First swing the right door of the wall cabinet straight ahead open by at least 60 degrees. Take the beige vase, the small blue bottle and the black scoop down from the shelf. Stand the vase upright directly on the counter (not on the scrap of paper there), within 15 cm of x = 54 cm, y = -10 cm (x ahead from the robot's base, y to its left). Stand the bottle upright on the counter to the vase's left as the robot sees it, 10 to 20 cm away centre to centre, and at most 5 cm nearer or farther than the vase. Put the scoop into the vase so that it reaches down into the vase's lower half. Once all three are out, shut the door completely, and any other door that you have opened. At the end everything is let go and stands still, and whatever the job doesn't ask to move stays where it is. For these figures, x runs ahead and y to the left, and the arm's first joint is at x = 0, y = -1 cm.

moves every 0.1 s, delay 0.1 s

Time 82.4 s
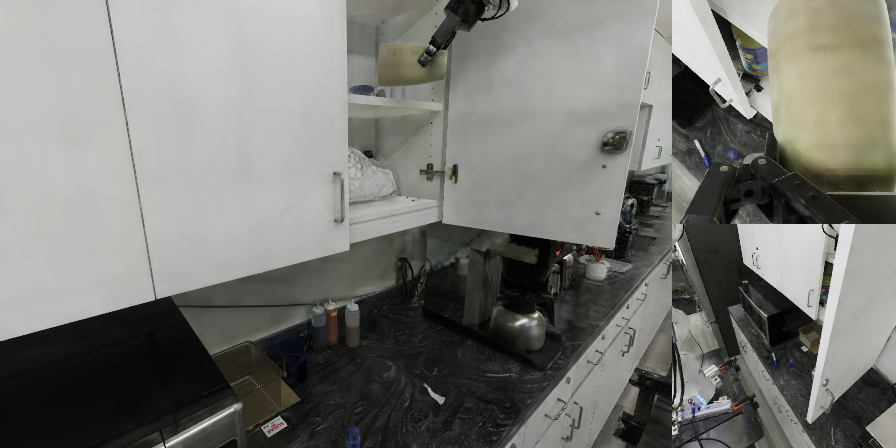C513 R549453452439578514523501597078e615416326

R530522458501498502490
R523533460501497502490
R518542461502497502490
R512549467502498502490
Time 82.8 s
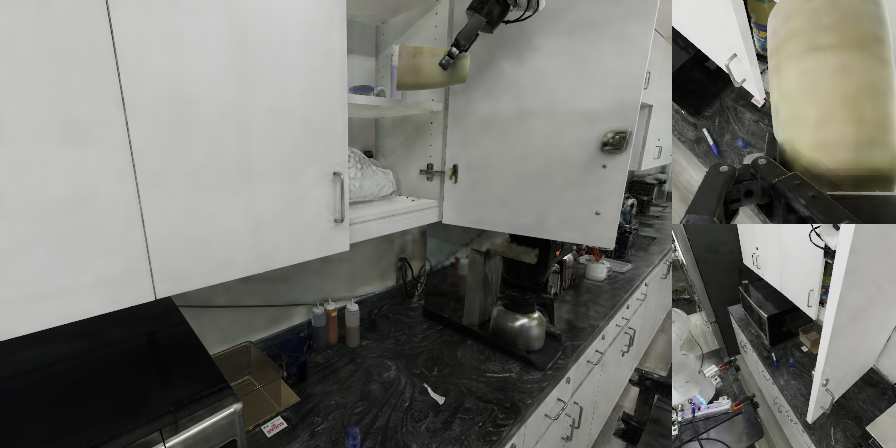C513 R557458443439578512521502598078e618414317

R507551472503499502490
R504552475503499502490
R502541479504500502490
R500540480504500502490
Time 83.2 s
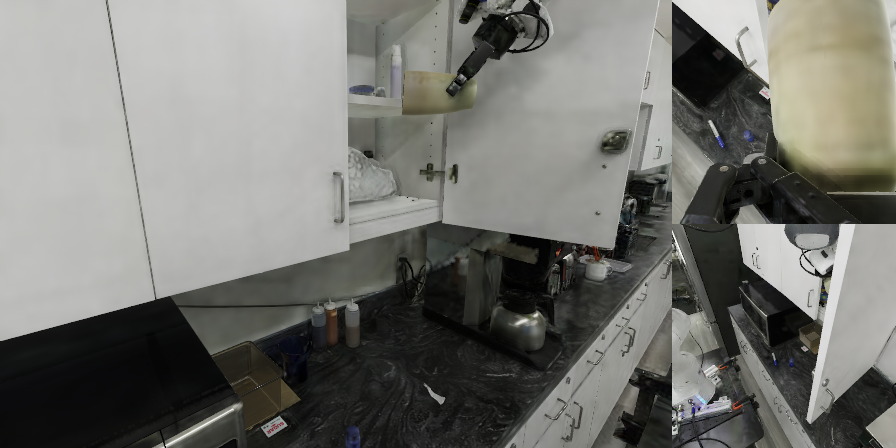C513 R559473437438578510520503598078e619413313

R499541480504500502490
R499545479504499501490
R499538481504499501490
R499539482504500501490
